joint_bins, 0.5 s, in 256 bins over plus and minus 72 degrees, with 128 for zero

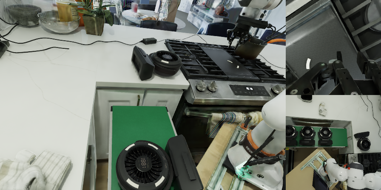R joints -29 2 -24 -108 1 109 17, 342 -451 190, -3 1 -100, 95 32 -2, 33. Camera 180 637 486, 44 -64 -63, -74 -66 15

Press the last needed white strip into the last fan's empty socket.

114 147 122 133 142 143 117 94
